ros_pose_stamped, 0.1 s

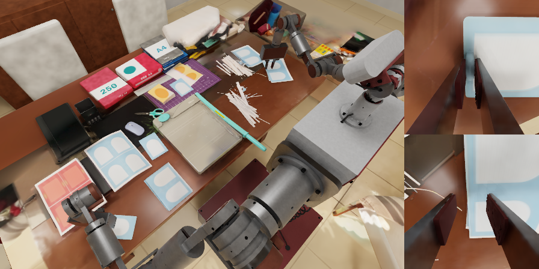R 574 -611 54, -2 -1 -100, -56 -83 2, 33. L 424 694 17, 0 0 -100, -71 -70 0, 9. Camera 5 505 1043, 40 -36 -84, -67 -74 1
right_pose: {position: {x: 0.5742, y: -0.6105, z: 0.0537}, orientation: {x: 0.957, y: -0.291, z: -0.009, w: 0.006}}
right_gripper: {position: 0.0330}
left_pose: {position: {x: 0.4244, y: 0.6944, z: 0.0171}, orientation: {x: 0.923, y: -0.386, z: 0.000, w: 0.002}}
left_gripper: {position: 0.0085}

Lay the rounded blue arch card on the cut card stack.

right_gripper: {position: 0.0334}
left_pose: {position: {x: 0.4241, y: 0.6938, z: 0.0280}, orientation: {x: 0.923, y: -0.385, z: 0.001, w: 0.002}}
left_gripper: {position: 0.0000}
